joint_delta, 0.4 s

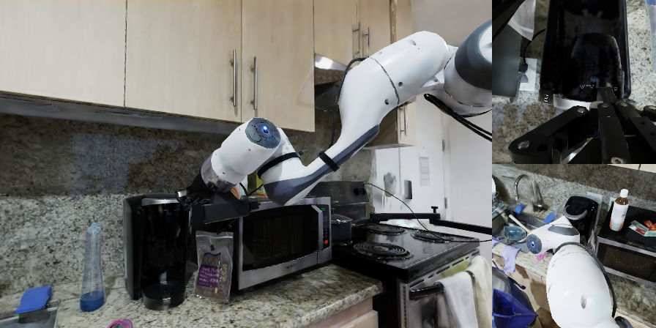R joints -17 14 21 -104 -91 156 97, 785 11 297, 83 -32 -46, 35 94 -3, 0. Camera 316 536 375, 48 -88 5, -88 -48 0

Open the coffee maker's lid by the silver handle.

R513602485607438503542501
